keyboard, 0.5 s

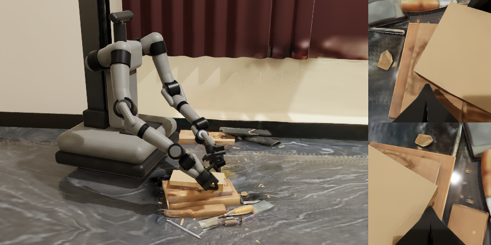R 135 822 1441, 58 73 35, 42 9 -90, 0. L 159 815 1561, 26 71 -65, -95 7 -30, 0. Camera 905, 0 34 94, 100 0 0

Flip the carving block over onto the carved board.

R> a12 r34 s28 k1 e1 j1 z13 L> a3 r30 w27 i1 q1 z13
